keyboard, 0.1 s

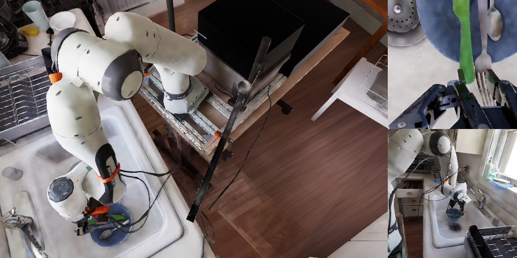R -420 995 69, -15 97 -18, 22 -15 -96, 32. Camera 918, 0 90 43, 100 0 0

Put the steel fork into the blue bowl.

> r8 w3
